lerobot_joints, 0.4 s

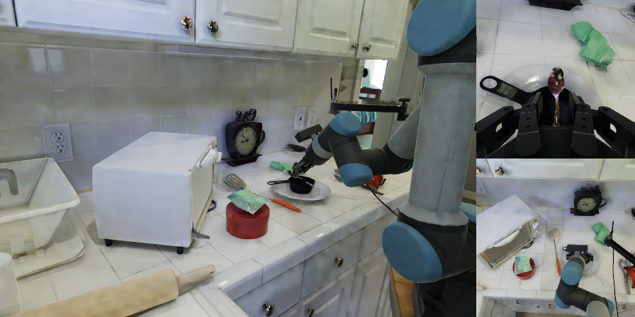R joints -227 -84 141 -192 -91 -19, 439 -277 88, 47 -52 -71, -54 -81 23, 35. Camera 241 742 441, 38 -88 -30, -91 -41 5
{"j1.pos": -226.9, "j2.pos": -83.9, "j3.pos": 141.2, "j4.pos": -191.8, "j5.pos": -90.5, "j6.pos": -18.6, "grip.pos": 41}

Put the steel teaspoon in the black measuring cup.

{"j1.pos": -227.0, "j2.pos": -88.6, "j3.pos": 140.2, "j4.pos": -185.9, "j5.pos": -90.4, "j6.pos": -18.7, "grip.pos": 87}
